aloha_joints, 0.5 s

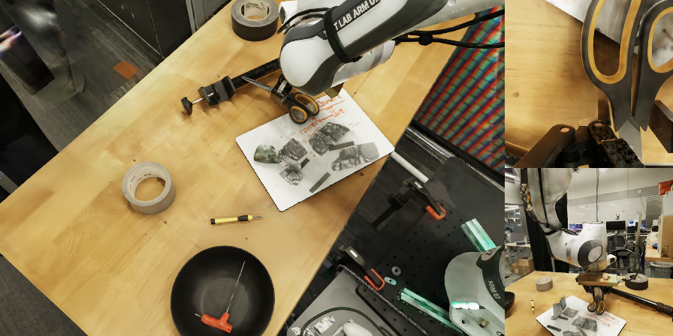R joints 0 17 2 -133 12 160 -29, 566 25 33, 18 7 -98, -34 94 0, 32. Camera 220 401 656, 35 -29 -89, -64 -77 0
[0.006, 0.301, 0.035, -2.329, 0.204, 2.796, -0.505, 0.40]

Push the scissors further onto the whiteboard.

[0.161, 0.197, -0.091, -2.363, 0.048, 2.714, 0.063, 0.01]
